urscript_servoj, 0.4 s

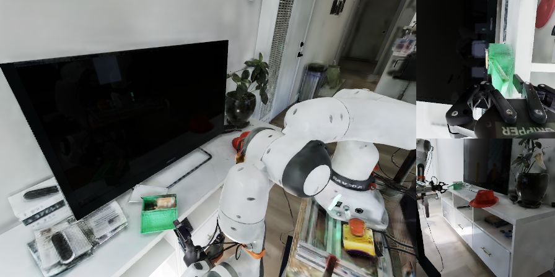R joints 53 85 8 -86 -105 78 77, 479 321 32, 91 -41 6, 5 -5 -100, 47. Camera 148 678 744, 42 -73 -54, -86 -51 3
servoj([0.9201, 1.4780, 0.1423, -1.4941, -1.8279, 1.3588, 1.3473])
rq_move(118)

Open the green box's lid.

servoj([0.9088, 1.4577, 0.1389, -1.5020, -1.8270, 1.3668, 1.3303])
rq_move(255)
